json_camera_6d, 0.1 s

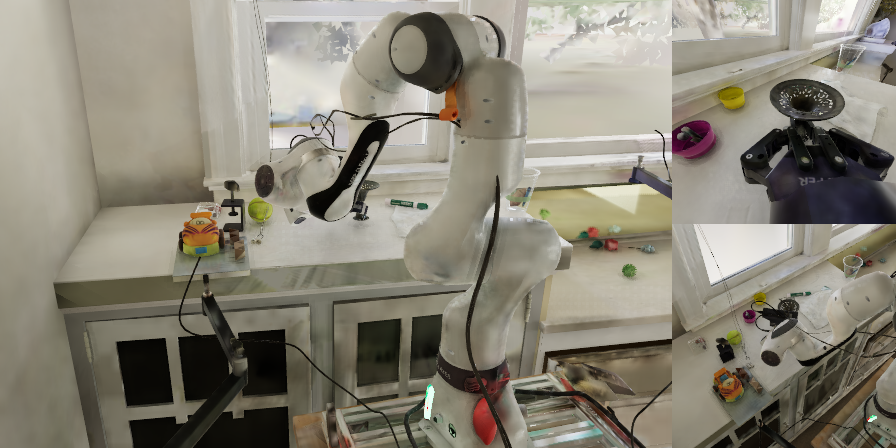R 59 -40 1438, 60 16 79, 76 20 -62, 23. Camera 523, 0 -93 -36
{"arm": {"position": [0.059, -0.040, 1.438], "rotation": [0.251, -0.968, 0.001, 0.763, 0.197, -0.616], "gripper": 0.023}}

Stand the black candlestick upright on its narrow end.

{"arm": {"position": [0.044, -0.032, 1.449], "rotation": [0.246, -0.968, -0.043, 0.774, 0.223, -0.592], "gripper": 0.000}}
